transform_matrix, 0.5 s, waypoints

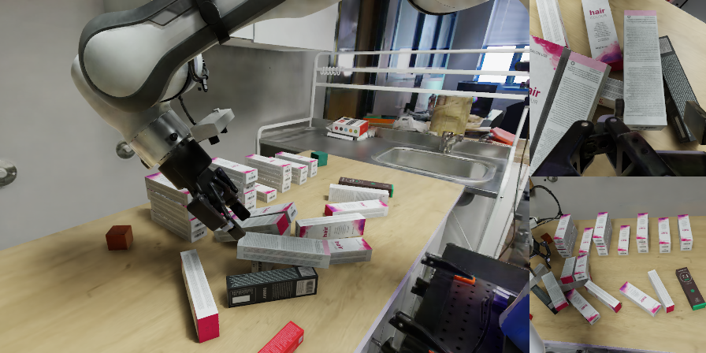R 452 266 110, -51 -40 -76, -61 80 -2, 60. Camera 135 569 365, 62 -70 -35, -75 -66 2
matrix: -0.613 -0.606 -0.507 0.452 -0.453 0.795 -0.403 0.266 0.647 -0.018 -0.762 0.110; gripper: 0.060

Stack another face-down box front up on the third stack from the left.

matrix: -0.610 -0.610 -0.505 0.433 -0.459 0.792 -0.403 0.246 0.646 -0.014 -0.764 0.065; gripper: 0.068
